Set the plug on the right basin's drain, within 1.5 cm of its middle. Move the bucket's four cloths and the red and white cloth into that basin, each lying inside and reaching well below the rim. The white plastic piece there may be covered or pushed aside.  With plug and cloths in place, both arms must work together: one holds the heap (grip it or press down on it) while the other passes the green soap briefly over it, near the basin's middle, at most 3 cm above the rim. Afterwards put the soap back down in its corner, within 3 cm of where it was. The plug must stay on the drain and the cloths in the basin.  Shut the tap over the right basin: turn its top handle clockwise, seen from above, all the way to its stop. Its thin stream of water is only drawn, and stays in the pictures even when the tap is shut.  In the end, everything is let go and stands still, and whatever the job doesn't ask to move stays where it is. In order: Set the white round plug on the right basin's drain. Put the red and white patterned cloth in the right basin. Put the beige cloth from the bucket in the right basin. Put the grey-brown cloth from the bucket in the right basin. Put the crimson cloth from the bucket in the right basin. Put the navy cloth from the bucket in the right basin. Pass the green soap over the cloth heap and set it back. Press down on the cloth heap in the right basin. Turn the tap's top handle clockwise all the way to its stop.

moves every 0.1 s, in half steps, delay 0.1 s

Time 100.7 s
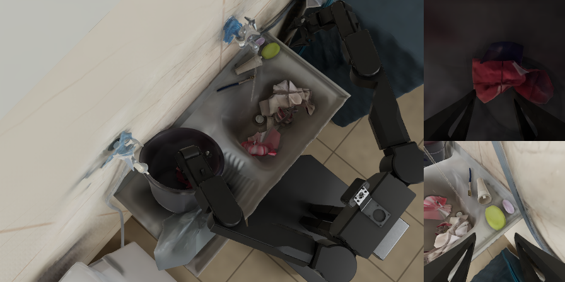C580 R577825418429569485479500598068e632769364 L472843279501600493543494410063e511759236

L500506500
L499512497
L500516496
L501516494
L499514493
L501514494
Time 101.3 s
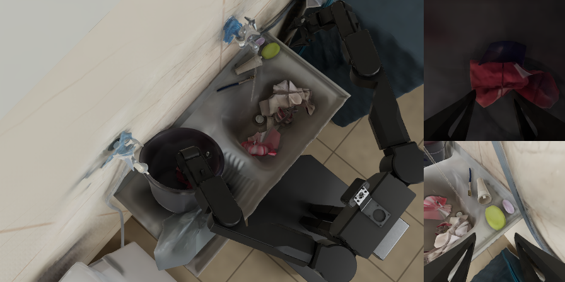C580 R577825418429569485479500598068e632769364 L472847278500600493543494410063e510760236

L501516494
L502518494
L503522493
L505526493
L500500500500500500500
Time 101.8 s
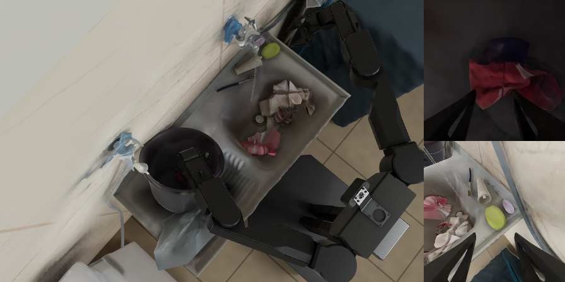C580 R577825418429569485479500598068e632769364 L471848278499600494543495410063e510761235

L500500500
hold
hold
hold
L502500501500500500460
L502500501500500500460
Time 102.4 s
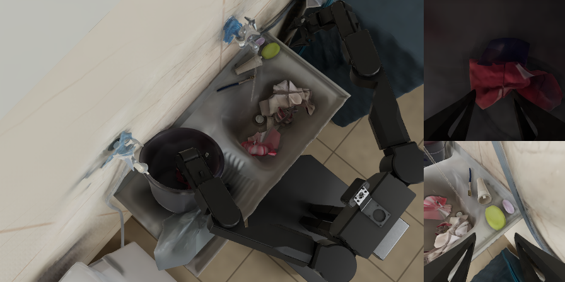C580 R577825418429569485479500598068e632769364 L471848278500600494543495410056e510761235

L499504502500500500460
L502506501500500500471
L504506500498502499484
L504504500498502499485
L502504501500500500485
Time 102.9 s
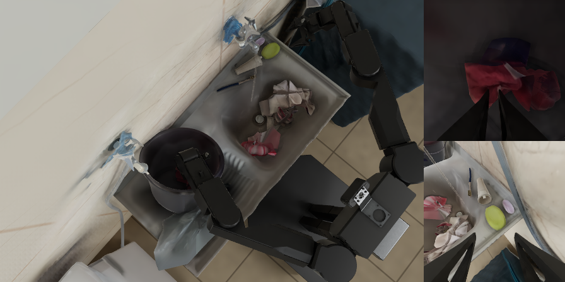C580 R577825418429569485479500598068e632769364 L471847279499600495543496410016e510761235

hold
L500468511
L497436518
L490408528
L491394546502504505490
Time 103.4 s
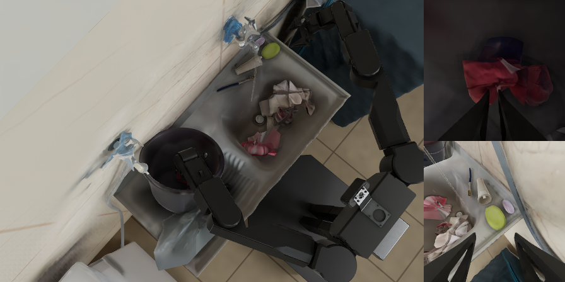C580 R577825418429569485479500598068e632769364 L471843278502600493544493411014e511759236

L491428535502502505490
L490464518501502507488e507488505
L489484504500500504488e497498492
L503492512507500499488
L496492505
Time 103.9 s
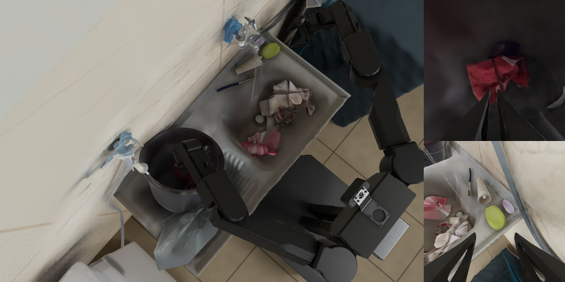C580 R577825418429569485479500598068e632769364 L470833283500600493542493410013e514753240

L496488500
L496490500
L497492501
L497492501
L497494501
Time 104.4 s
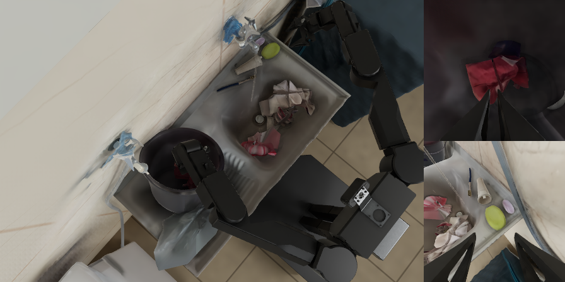C580 R577825418429569485479500598068e632769364 L470833283500600494543494410013e513754239

L497494501
L499496502
hold
hold
hold
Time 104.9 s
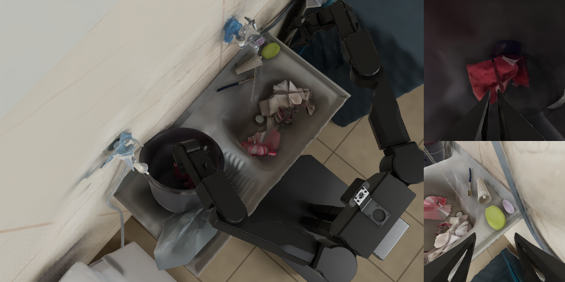C580 R577825418429569485479500598068e632769364 L470832283500600494543495410012e513752237

hold
L519458512508512506490
L539416526519522512490
L557386535526530511490
L558392536526532511490
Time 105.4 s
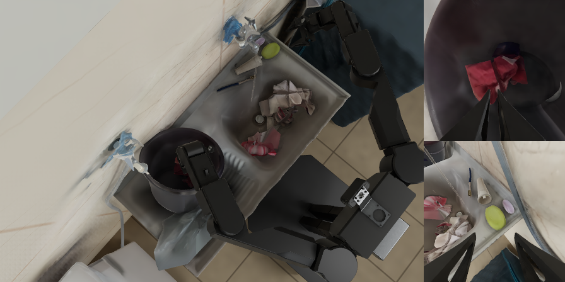C580 R577825418429569485479500598068e632769364 L474818286490599505533508406012e512745229

L567408538522532510490e513432449
L564410534521532511490e520430459
L563416530516530518490
L575436533517528512490
L584472538512524503490
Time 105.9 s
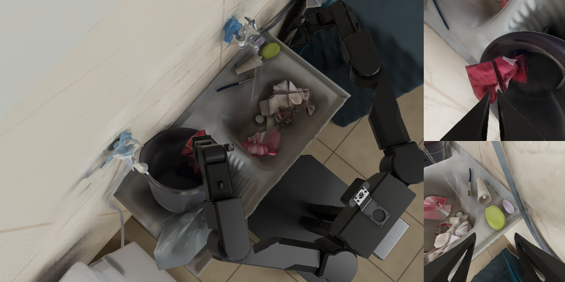C580 R577825418429569485479500598068e632769364 L487795295483595526510528404012e514732217

L580496537506518502490
L573500538506516502490e514482519
L555504528503514499490e515478520
L554514526497512503490
L560526533500510500490
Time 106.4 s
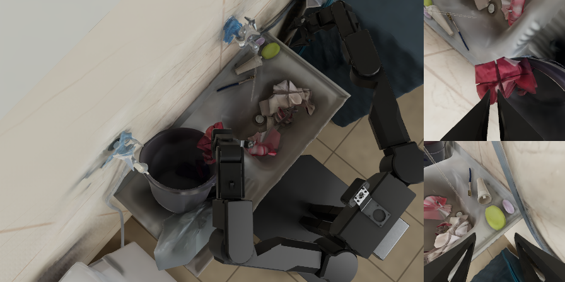C580 R577825418429569485479500598068e632769364 L503791303486592537498537407012e516729217

L577534538498514499490
L561530526496512498490
L559534525494510498490
L561534531497508497490
L577538540499514497490
